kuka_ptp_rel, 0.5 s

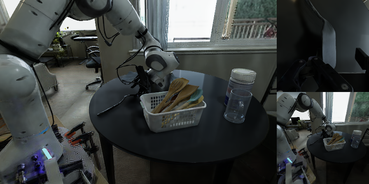R joints 1 41 -6 -99 45 105 -20, 555 103 56, -32 66 -68, 30 75 59, 62. Camera -1 -569 499, 59 67 -46, 74 -68 -3

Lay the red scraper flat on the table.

PTP_REL {A1 6.88, A2 -10.64, A3 -4.34, A4 -3.94, A5 -6.50, A6 9.67, A7 12.77}
